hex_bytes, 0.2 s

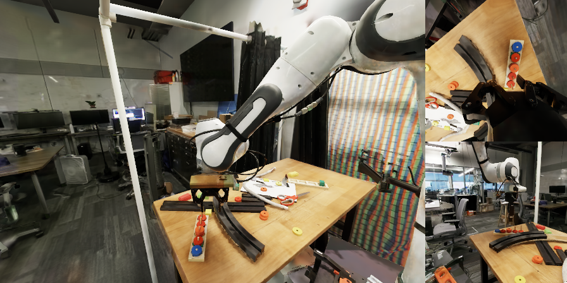R -17 404 540, 1 100 -2, -100 1 0, 59. Camera 524, -1 24 97, 100 3 0

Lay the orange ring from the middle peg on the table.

8128708777EF80581D4D8
